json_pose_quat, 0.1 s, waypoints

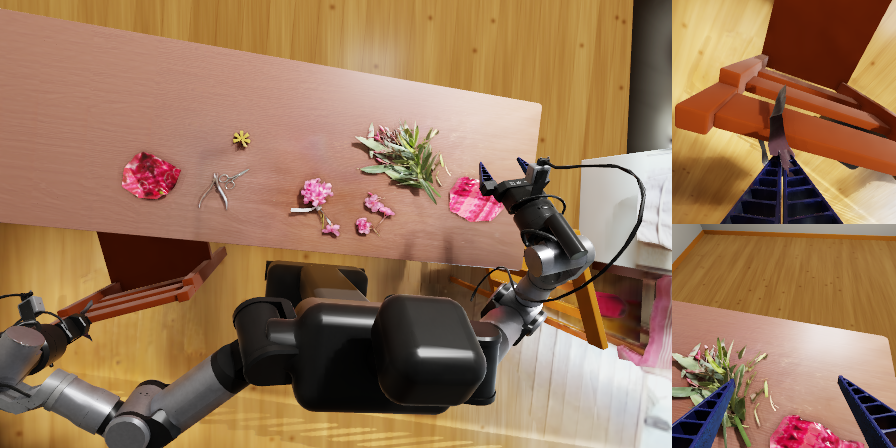R 438 -329 232, 78 19 -60, 24 -97 0, 103. L -87 677 72, -1 0 -100, 62 -78 -1, 4. Camera 276 234 1141, -4 -17 -98, 11 -98 16
{"right": {"position": [0.438, -0.329, 0.232], "rotation": [0.055, -0.888, -0.108, -0.444], "gripper": 0.103}, "left": {"position": [-0.087, 0.677, 0.072], "rotation": [0.001, -0.944, -0.330, 0.005], "gripper": 0.004}}

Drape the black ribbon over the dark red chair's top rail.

{"left": {"position": [-0.089, 0.676, 0.073], "rotation": [0.000, -0.941, -0.337, 0.004], "gripper": 0.000}}
